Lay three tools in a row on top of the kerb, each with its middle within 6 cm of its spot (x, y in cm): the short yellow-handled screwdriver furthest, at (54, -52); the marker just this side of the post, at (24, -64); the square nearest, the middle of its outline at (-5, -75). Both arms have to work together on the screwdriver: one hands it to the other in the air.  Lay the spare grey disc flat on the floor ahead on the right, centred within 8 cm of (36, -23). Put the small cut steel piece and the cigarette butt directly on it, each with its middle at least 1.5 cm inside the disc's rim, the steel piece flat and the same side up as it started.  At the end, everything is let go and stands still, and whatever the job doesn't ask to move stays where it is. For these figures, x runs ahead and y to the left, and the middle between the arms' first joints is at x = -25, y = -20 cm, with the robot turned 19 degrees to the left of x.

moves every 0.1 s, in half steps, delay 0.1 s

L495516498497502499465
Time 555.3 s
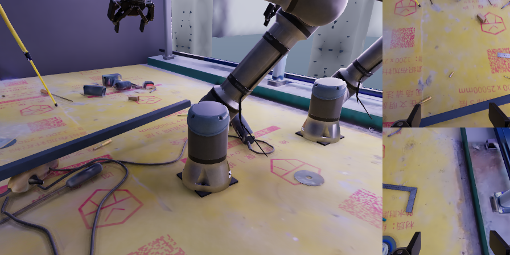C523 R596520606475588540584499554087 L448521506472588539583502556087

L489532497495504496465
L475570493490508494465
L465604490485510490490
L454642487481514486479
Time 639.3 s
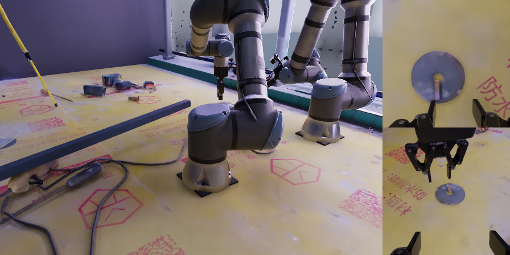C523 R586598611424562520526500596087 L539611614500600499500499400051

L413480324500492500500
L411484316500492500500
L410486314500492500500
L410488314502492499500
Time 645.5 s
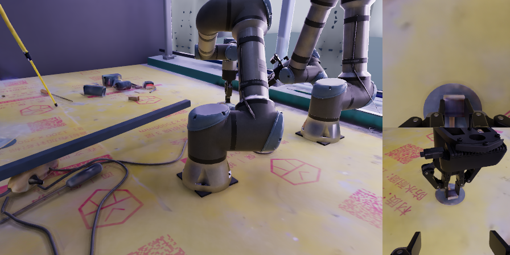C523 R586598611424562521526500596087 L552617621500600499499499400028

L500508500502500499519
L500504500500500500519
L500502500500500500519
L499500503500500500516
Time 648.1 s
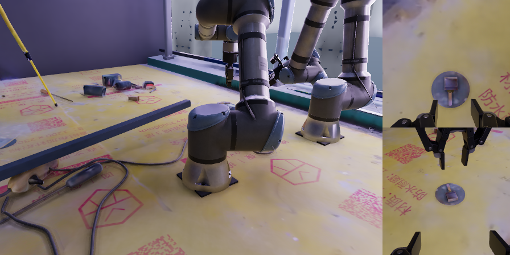C523 R586598611424562521526500596087 L552595622500600499499499400047

L500496500
hold
hold
hold
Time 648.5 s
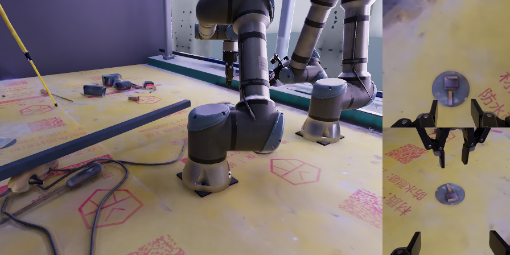C523 R586598611424562521526500596087 L552594622500600500499500400047

hold
hold
hold
hold
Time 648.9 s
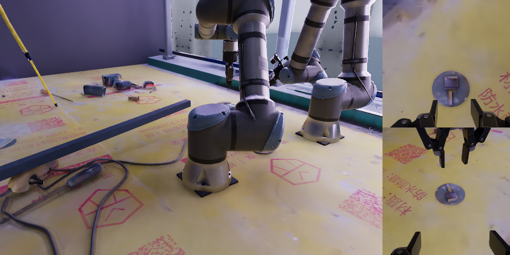C523 R586598611424562520526500596087 L552594622500600500499500400047

hold
hold
hold
hold
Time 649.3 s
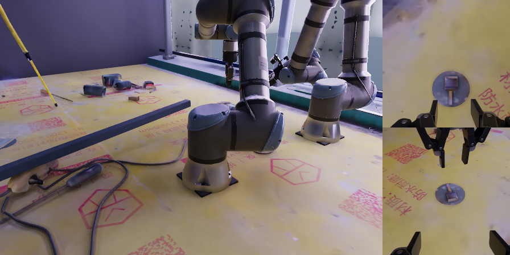C523 R586598611424562520526500596087 L552594622500600500499500400047

hold
hold
hold
hold
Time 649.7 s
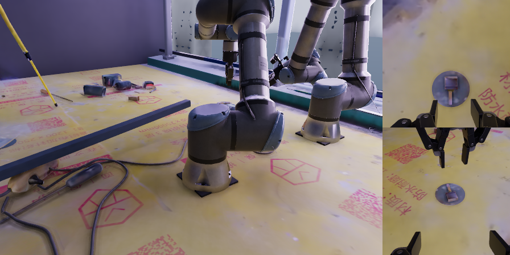C523 R586598611424562520526500596087 L552594622500600500499500400047

done
